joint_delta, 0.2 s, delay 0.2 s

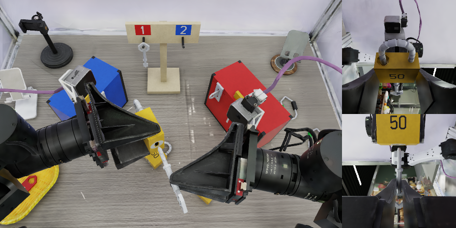R joints 49 43 45 -3 -27 89, 98 -22 372, 23 97 -2, 0 -2 -100, 7. L joints -40 50 46 5 28 -90, 160 22 372, 36 -93 0, 1 1 100, 54. Camera 5 0 720, 48 -2 -88, -1 -100 2

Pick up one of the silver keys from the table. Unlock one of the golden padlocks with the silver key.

R502500502497503501493 L477499500500500500459
